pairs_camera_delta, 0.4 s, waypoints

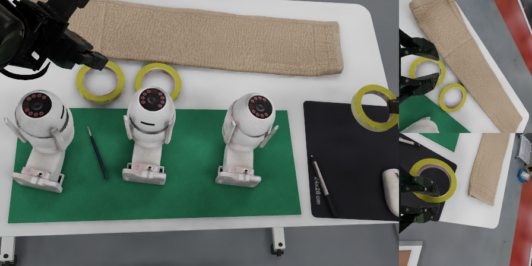R 436 -69 897, -27 -15 95, 94 -24 23, 16. L -220 -168 848, 21 -6 97, 76 63 -13, 33. Camera 851, 14 -35 -93

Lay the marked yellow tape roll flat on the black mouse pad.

R: position x=+35 y=+21 z=+37 rotation rx=+0.0 ry=+0.0 rz=+0.1 grip=-16 | L: position x=-18 y=+3 z=+16 rotation rx=-0.4 ry=-0.8 rz=-1.2 grip=+1
